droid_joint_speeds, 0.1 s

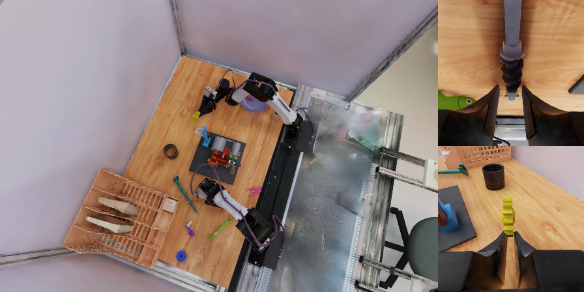R joints -8 138 70 74 -71 5, 511 -219 59, 46 89 2, 89 -46 0, 12. L joints -25 102 61 -48 0 -29, 232 176 15, -1 0 -100, 7 -100 0, 31. Camera 214 303 1349, 10 -28 -95, -94 -34 0

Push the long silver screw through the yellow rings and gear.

[0.00, 0.00, 0.00, 0.00, 0.00, 0.00, 1.00, 0.01, 0.00, 0.00, 0.00, 0.00, 0.01, 0.63]
